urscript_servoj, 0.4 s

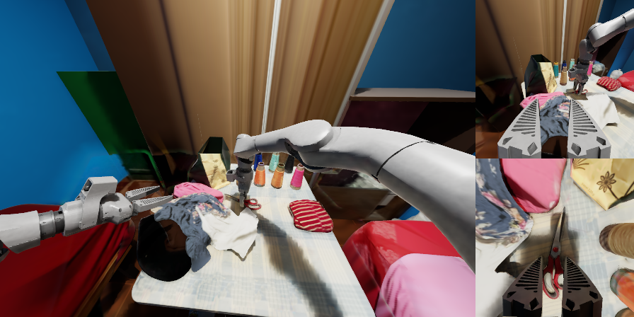R joints 39 4 -126 -48 69 -55 41, 555 -15 18, 0 0 -100, 95 -32 0, 54. L joints 91 26 -55 -143 -30 47 -57, 403 313 259, 73 -50 -46, -57 -82 0, 76. Base. Camera 45 26 658, 83 -1 -56, -2 -100 0
servoj([0.6873, 0.0784, -2.1955, -0.8351, 1.2016, -0.9515, 0.7072]) # right
rq_move(140) # right
servoj([1.5805, 0.4548, -0.9624, -2.4934, -0.5207, 0.8214, -0.9982]) # left
rq_move(93) # left
set_base([0.000, 0.000, 0.0000])

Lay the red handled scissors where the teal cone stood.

servoj([0.8671, -0.0867, -2.1644, -1.1368, 1.2787, -1.0271, 0.6422]) # right
rq_move(137) # right
rq_move(91) # left
set_base([0.000, 0.000, -0.0001])
